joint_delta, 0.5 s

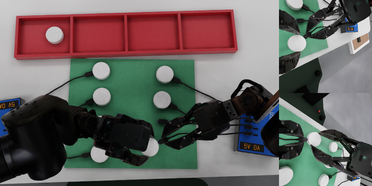R joints -43 -46 65 -88 -16 -3 68, 351 -75 49, -30 67 -68, 92 40 0, 12. L joints -57 42 -83 -110 22 34 -45, 330 -26 52, -16 -59 -79, -97 26 0, 48. Camera 298 4 842, 21 -1 -98, 1 -100 1

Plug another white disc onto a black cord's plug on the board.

R504503502484500512490488 L501500501500500497500485
